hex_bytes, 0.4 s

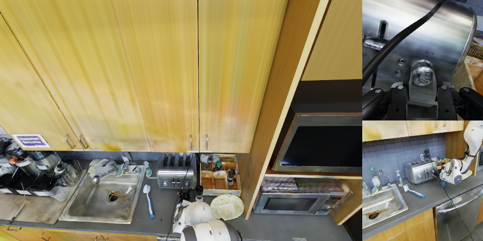R -43 1176 714, 15 13 98, 94 -33 -11, 30. Camera 1286, -4 61 79, 100 7 0

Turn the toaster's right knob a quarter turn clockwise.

8008008007FD7FA80D79B
